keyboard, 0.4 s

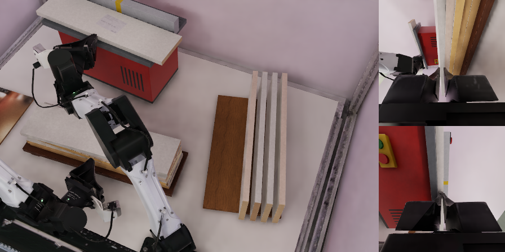R -281 830 892, -1 1 100, 0 -100 1, 0. L -259 970 558, 52 13 85, -5 99 -12, 6. Camera 1073, 0 82 58, 100 0 0

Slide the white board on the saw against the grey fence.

R> d5 f1 w10 q2 L> x1
